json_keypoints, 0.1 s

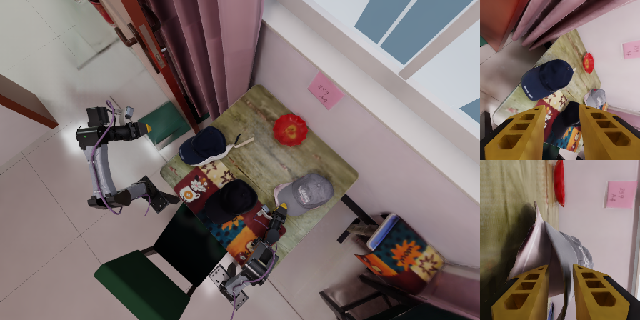R 469 -213 58, 93 34 -10, 11 1 99, 23. L 224 429 339, 74 -18 -65, 49 -53 69, 36. Camera 275 -113 1256, 16 18 -97, 73 -68 -1
{"right": {"points": [357.1, -254.3, 69.9, 466.8, -213.1, 36.2, 471.4, -212.8, 79.0]}, "left": {"points": [135.4, 450.0, 416.9, 237.4, 414.1, 357.9, 210.5, 443.7, 319.5]}}

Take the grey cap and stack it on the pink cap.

{"right": {"points": [351.7, -254.7, 83.2, 463.1, -213.2, 55.5, 465.3, -213.3, 99.5]}, "left": {"points": [135.4, 450.0, 416.9, 237.2, 414.2, 357.6, 210.6, 443.5, 319.7]}}
